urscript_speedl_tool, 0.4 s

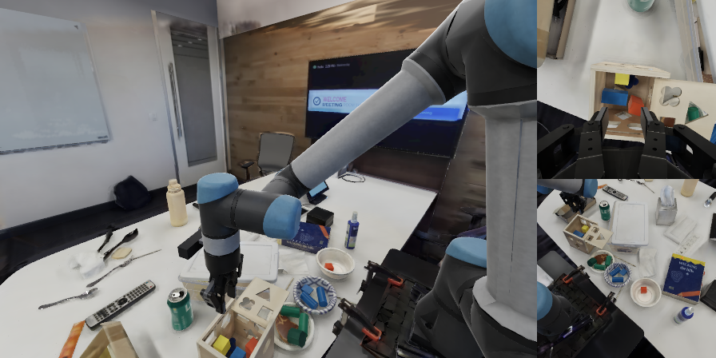R -94 444 375, 0 100 0, 39 0 92, 37. Camera 684, 0 36 93, 100 -1 0

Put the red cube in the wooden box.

speedl(in_tool([0.013, 0.104, 0.030, 0.00, 0.00, -0.09]), a=5)
rq_move(144)
